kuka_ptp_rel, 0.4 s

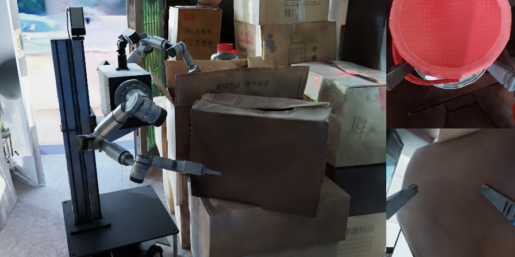R joints 55 -128 -31 -133 83 67 72, 251 -406 696, 93 0 -37, -14 93 -35, 92. L joints -39 60 25 -103 -106 60 -40, 507 218 840, 39 -21 -90, -48 -88 0, 89. Camera -349 -1654 1395, 36 87 -34, 92 -38 0

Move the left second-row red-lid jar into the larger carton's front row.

L: PTP_REL {A1 -4.58, A2 5.19, A3 -3.95, A4 14.91, A5 -10.05, A6 9.65, A7 9.75}
L: GRIP(47.8)
